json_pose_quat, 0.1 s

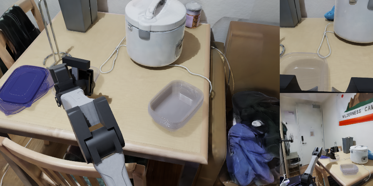R 551 342 60, 94 -10 -33, -10 -99 0, 28. Camera -116 8 753, 68 14 -72, 20 -98 0
{"arm": {"position": [0.551, 0.342, 0.060], "rotation": [0.030, 0.816, -0.042, 0.576], "gripper": 0.028}}

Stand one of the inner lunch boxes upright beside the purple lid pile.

{"arm": {"position": [0.550, 0.342, 0.061], "rotation": [0.028, 0.816, -0.040, 0.576], "gripper": 0.025}}
